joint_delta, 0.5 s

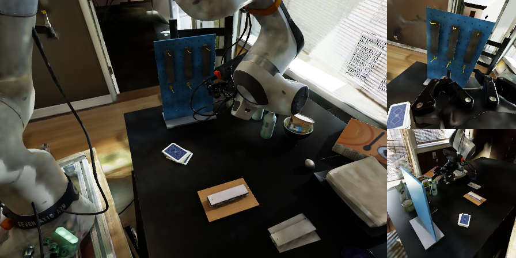R joints -15 29 7 -114 71 101 27, 575 157 259, 2 96 -28, 98 4 20, 62. Camera 160 -400 626, 37 66 -65, 86 -51 -2

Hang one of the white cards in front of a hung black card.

R503473461497350508418499
